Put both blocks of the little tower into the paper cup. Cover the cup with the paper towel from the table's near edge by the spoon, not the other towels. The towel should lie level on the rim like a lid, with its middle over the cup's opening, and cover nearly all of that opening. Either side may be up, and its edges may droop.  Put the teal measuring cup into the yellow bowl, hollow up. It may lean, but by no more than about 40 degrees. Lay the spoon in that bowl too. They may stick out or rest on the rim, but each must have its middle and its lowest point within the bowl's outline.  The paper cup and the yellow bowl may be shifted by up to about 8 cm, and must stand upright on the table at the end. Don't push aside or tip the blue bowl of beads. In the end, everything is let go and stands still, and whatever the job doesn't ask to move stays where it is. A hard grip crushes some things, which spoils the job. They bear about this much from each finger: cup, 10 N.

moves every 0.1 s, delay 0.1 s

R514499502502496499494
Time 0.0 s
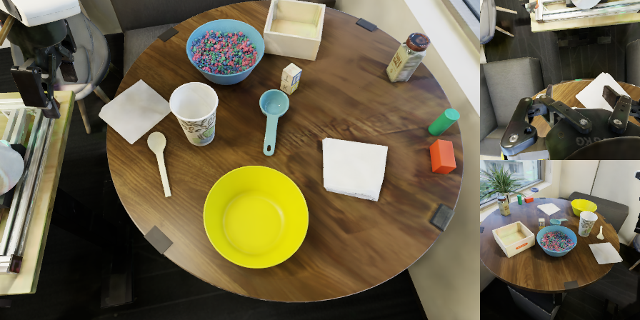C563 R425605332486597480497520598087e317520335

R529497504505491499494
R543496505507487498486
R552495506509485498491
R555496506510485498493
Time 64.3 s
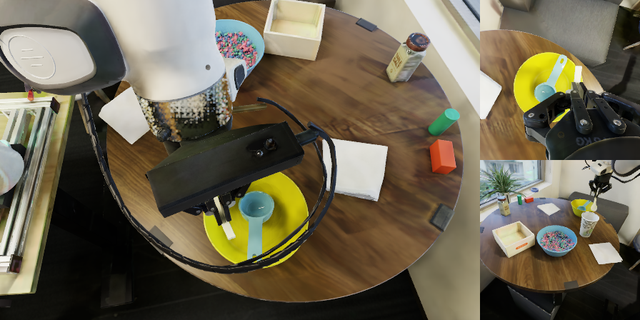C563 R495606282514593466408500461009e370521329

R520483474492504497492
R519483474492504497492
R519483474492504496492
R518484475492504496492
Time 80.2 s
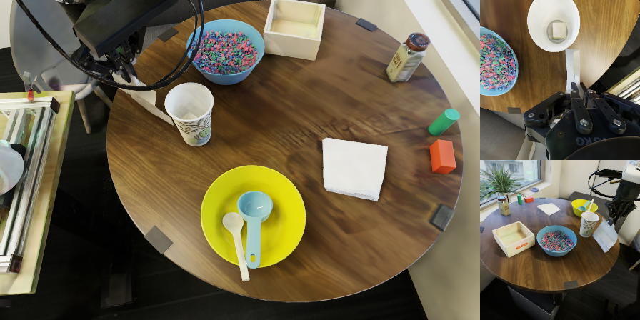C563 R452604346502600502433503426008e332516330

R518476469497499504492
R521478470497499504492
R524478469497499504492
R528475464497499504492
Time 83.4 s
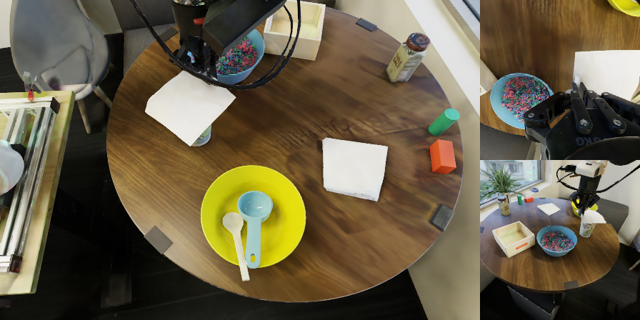C563 R486608349501600500434500425008e367520337

R497499499
R498500499
hold
hold
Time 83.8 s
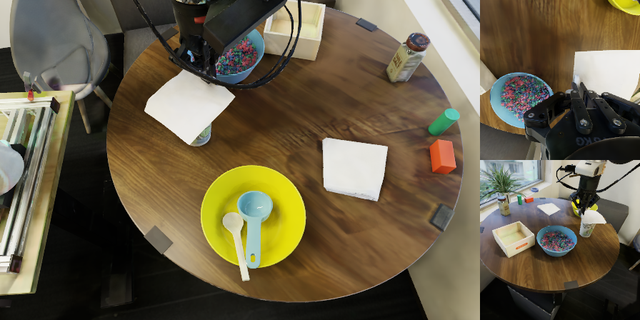C563 R486608349499600499434499425008e368520337

hold
hold
R499500499501500500516
R499500499501500500516
R499499499500500500516
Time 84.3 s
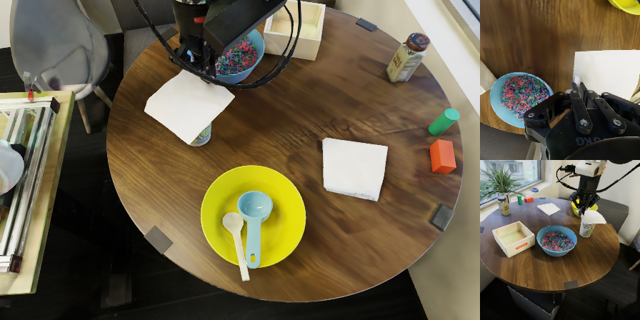C563 R486608349499600500434499425013e368520337

R499499498500500500506
R499499498
R500499498
R502486502
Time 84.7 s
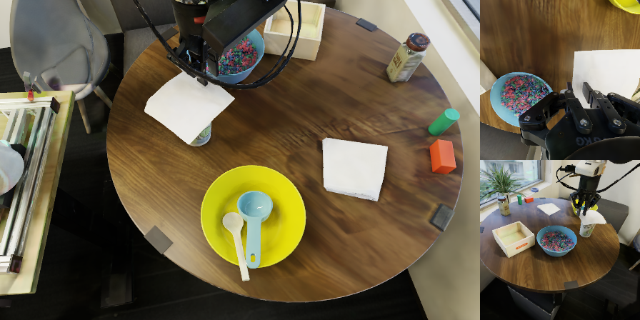C563 R486608349499600500433499425024e368520337

R505473506
R507452509500499500537
R509437512500499500537
R509435512500500500540
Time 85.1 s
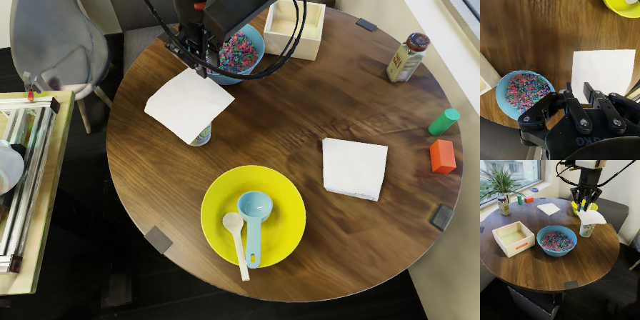C563 R487601350499600500434499425032e368520337

R509440512500500499540
R507462509500500500540
R506482507500501500532
R506497506500501501523
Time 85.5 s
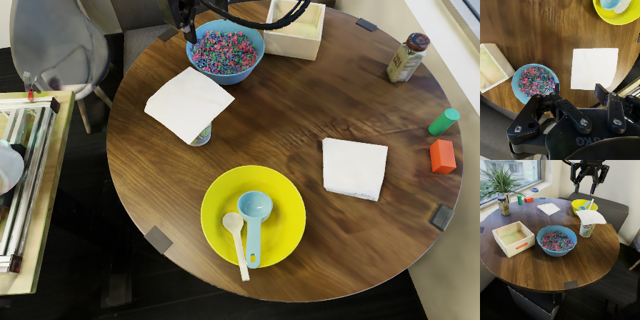C563 R488583351500600500434500425070e368520337

R506504505500501501514
R505504505
R504503505
R503501504
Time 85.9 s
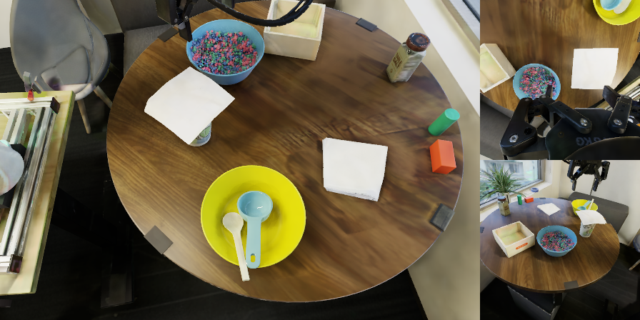C563 R488583352499600500434500425088e369520337

R502499503
R501499502
hold
hold
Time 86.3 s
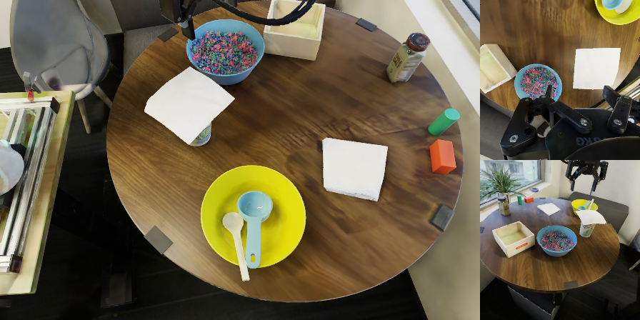C563 R489583353499600500434499425088e370521338

hold
hold
hold
hold
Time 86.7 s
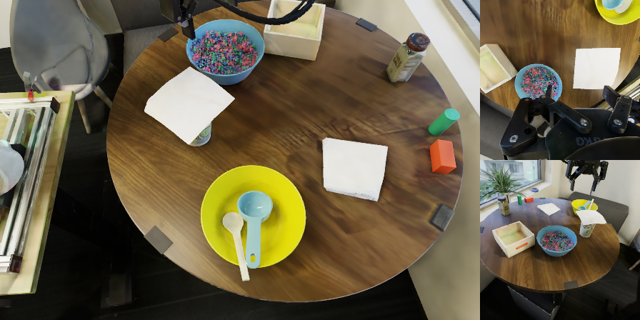C563 R489583353499600500434499425088e370521338

hold
hold
hold
hold
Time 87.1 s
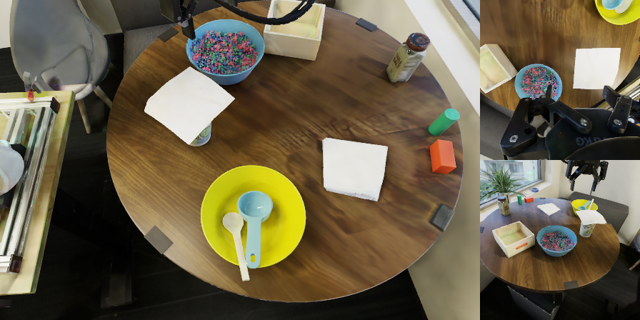C563 R489583353499600500434499425088e370521338

hold
hold
hold
hold
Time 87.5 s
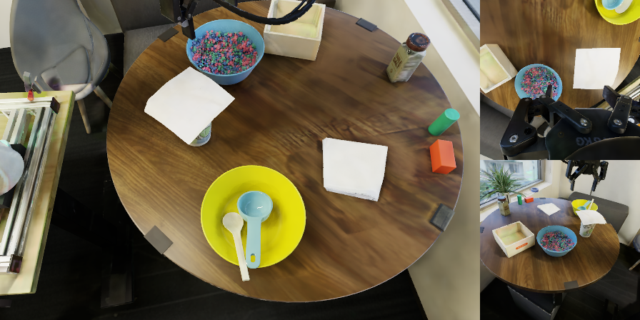C563 R489583353499600500434499425088e370521338

done
